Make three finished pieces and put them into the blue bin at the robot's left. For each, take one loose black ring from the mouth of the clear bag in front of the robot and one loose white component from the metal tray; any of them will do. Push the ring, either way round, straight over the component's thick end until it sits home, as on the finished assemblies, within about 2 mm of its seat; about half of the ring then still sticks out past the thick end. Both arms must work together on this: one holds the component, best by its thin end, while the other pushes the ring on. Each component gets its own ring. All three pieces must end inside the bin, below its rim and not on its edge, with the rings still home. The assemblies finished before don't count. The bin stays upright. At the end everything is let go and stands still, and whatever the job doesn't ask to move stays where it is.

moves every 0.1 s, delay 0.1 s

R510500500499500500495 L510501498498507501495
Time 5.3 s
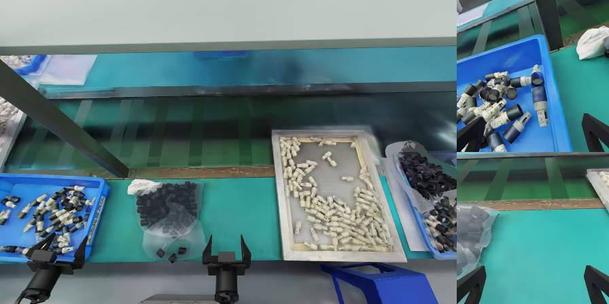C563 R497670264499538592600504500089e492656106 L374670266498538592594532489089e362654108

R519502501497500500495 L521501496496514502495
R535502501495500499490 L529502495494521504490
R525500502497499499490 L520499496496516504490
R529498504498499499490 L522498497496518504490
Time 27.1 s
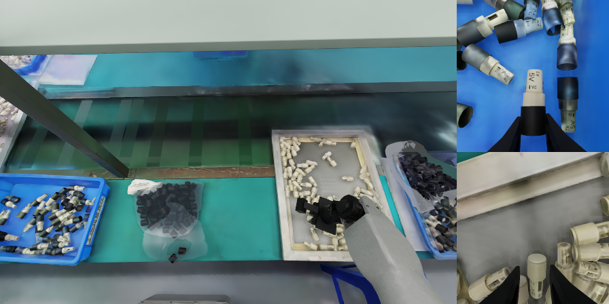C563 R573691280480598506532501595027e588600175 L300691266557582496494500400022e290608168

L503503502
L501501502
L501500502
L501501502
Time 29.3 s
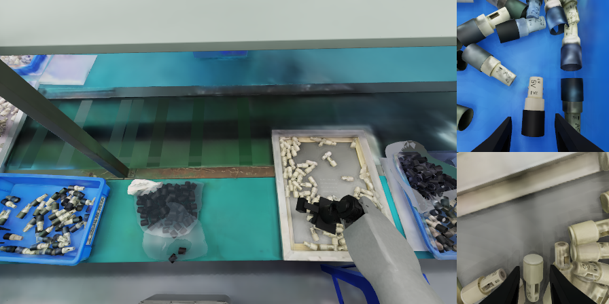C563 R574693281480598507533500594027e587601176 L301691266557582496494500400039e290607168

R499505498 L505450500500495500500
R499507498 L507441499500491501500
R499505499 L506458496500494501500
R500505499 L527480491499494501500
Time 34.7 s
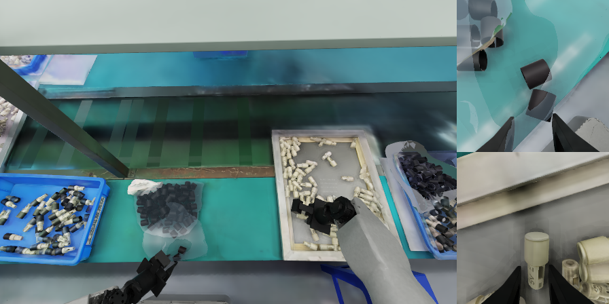C563 R571697281480598507532500595022e586603177 L451697249544576547573500432031e330650173

R501499500500500500490 L499501501500500501490
R500500500500500500492 L499500501500500500490
R500499500500500500493 L500500501500500500490
R499500500500500500494 L501500500500500500491
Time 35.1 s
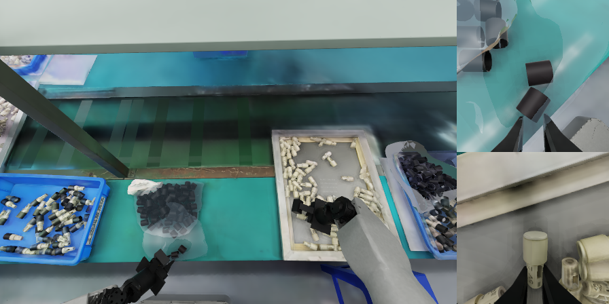C563 R572697281481598507532500595013e586603177 L450697249544577547573500432016e330650173

R499500500500500500495 L500500500500500500493
R500500500500500500495 L500500500500500500495
R500500500500500500505 L500500500500500500495
hold
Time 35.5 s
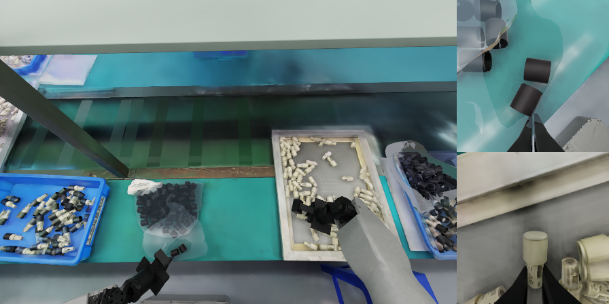C563 R572697281481598507532500595013e586603177 L450697249544577547573500432001e330649173

hold
hold
L500500500500500500505
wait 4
L499486499500502500500
L497473497500504500500
L499474503501513500538
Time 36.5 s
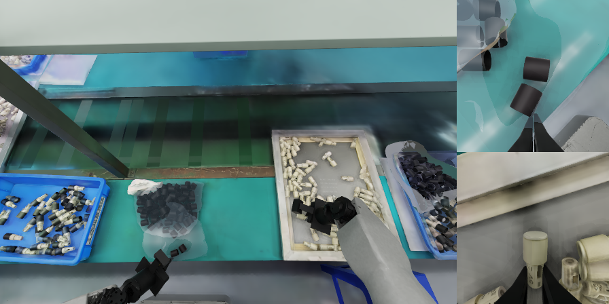C563 R572697281481598507532500595013e586603177 L450694248544577545572500430001e329648176

L502484511501521500538e476467549
L499493517502521501527e478464555
L497494519502520501507e481464552
L498494517502519501500e485467546
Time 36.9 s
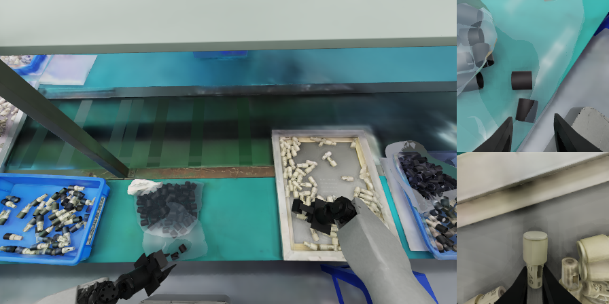C563 R572697281481598507532500595013e586603177 L452690248554577536557498418038e324642185

L498496516502517501500e489471540
L497497515502513501500e492476532
L497498514502509501500e495481524
L498499510501505501500
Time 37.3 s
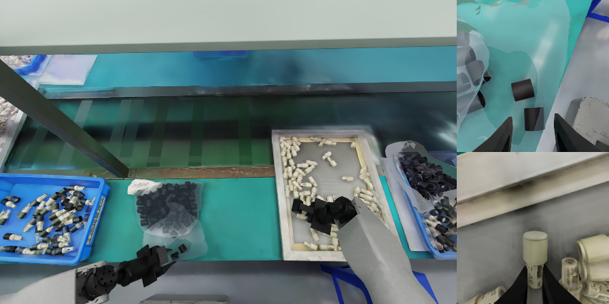C563 R572697281481598507532500595013e586603177 L452690252559577525538500408038e321633197

L499499506501504500500
hold
hold
hold
